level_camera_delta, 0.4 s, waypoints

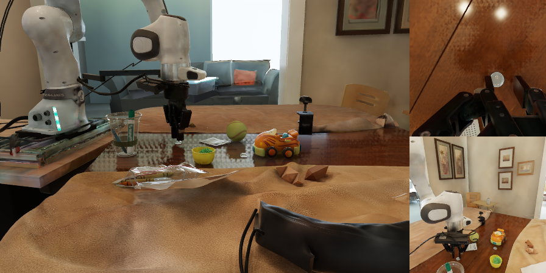R -86 248 969, 0 100 1, -54 -1 84, 31. Camera 273, 0 25 97, 100 1 0

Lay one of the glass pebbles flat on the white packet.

R502511497499498500499
